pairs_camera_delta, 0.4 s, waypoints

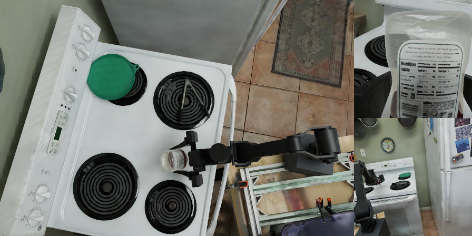R -10 148 1032, -95 14 27, -11 -98 14, 68. Camera 1153, 0 -22 -97

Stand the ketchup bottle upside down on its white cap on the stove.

position x=-10 y=+4 z=+10 rotation rx=-6.1 ry=-20.1 rz=+5.3 grip=-41
